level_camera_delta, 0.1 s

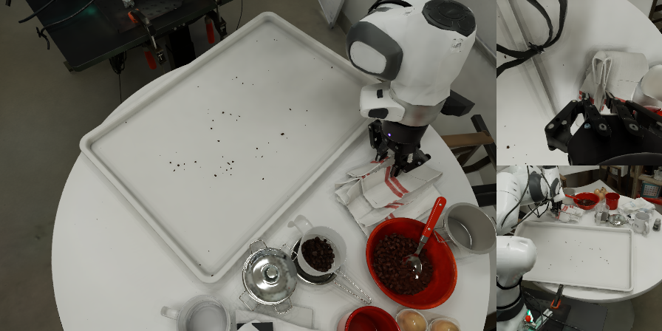R 315 615 317, 12 98 -17, 55 -21 -81, 35. Camera 648, 1 89 46, 100 -2 0

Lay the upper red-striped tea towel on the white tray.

R492503509501499502465
